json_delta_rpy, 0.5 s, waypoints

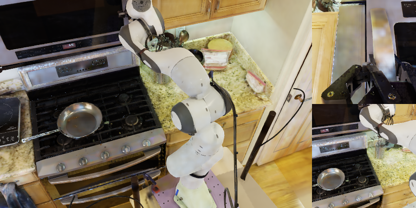R 641 -49 720, 74 -21 -64, 28 96 0, 33. Camera -499 485 1556, 56 -33 -76, -51 -86 0

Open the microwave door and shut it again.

{"arm": {"position": {"x": -205.0, "y": 118.9, "z": -2.0}, "rotation": {"roll": 0.7, "pitch": 2.1, "yaw": -19.0}, "grip": 0.00}}
